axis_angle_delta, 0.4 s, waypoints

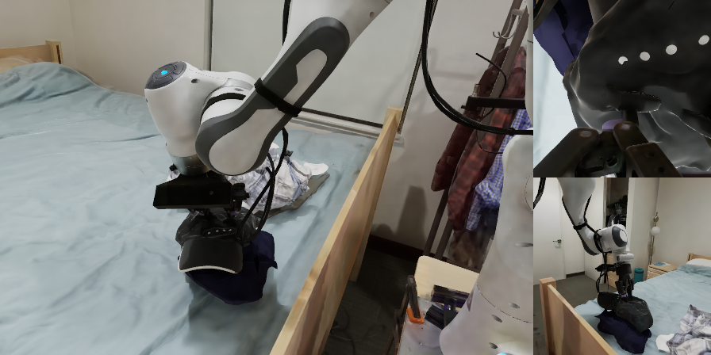R 534 -39 160, -9 -38 -92, 95 24 -19, 45. Camera 222 560 601, 30 -84 -45, -92 -38 9

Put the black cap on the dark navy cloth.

position: -1.1 -0.7 -1.7; rotation: 0.17 -0.97 0.19 3.6; gripper: 0.5
